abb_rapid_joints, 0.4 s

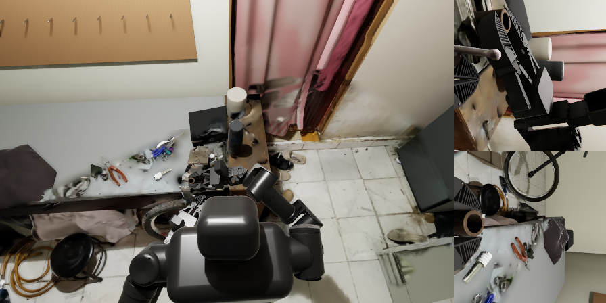R joints -23 -20 38 -128 -18 50 44, 342 144 172, 4 95 -31, 100 -4 0, 30. L joints 62 24 -3 -153 5 3 -9, 271 96 150, 84 -53 -14, -53 -85 1, 0. Camera -81 7 1175, 49 -2 -87, -5 -100 0
T_ROB_R: MoveAbsJ [-22.9,-20.5,37.6,-128.3,-18.2,50.2,44.4], vmax, fine, tool0;
T_ROB_R: g_MoveTo 29.8;
T_ROB_L: MoveAbsJ [62.3,24.4,-3.2,-153.2,4.9,2.8,-8.7], vmax, fine, tool0;
T_ROB_L: g_MoveTo 0.0;

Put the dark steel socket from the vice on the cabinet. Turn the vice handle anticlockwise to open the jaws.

T_ROB_R: g_MoveTo 0.0;
T_ROB_L: MoveAbsJ [67.8,24.4,16.1,-154.7,19.6,0.9,-16.0], vmax, fine, tool0;
